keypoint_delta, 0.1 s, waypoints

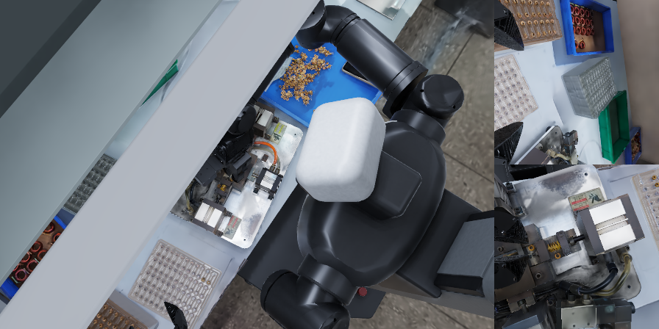R -46 1165 243, -7 98 -16, -70 6 71, 14. L -246 1039 -129, -46 58 67, 82 -1 57, 92. Camera 1288, 0 97 23, 100 0 0

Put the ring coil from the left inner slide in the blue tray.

R501519498498500503504500496
